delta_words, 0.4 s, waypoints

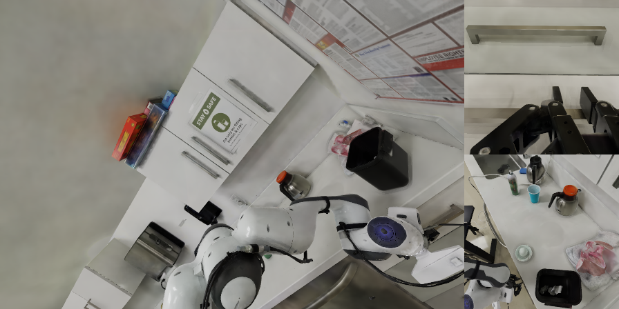R 73 725 584, 14 87 48, -96 1 27, 26. Camera 597, -9 7 99, 59 81 0

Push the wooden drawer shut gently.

R right 1 up 2 away 10 tipleft 1 open 1
